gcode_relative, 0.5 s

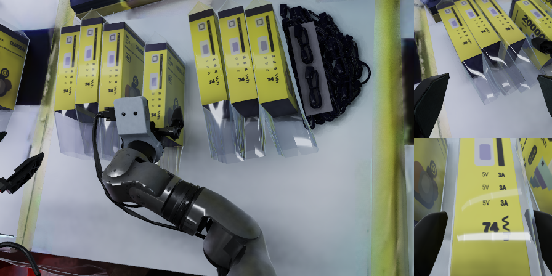R 326 89 78, 80 5 -60, 7 -100 1, 70. L 233 274 197, 76 -31 -57, -38 -92 -1, 82. Camera 150 -196 717, 19 28 -94, 8 -96 -27

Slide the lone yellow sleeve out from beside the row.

T1 G91 G1 X-0.6 Y0.2 Z-0.1 A0.0 B0.0 C0.0 S45.1
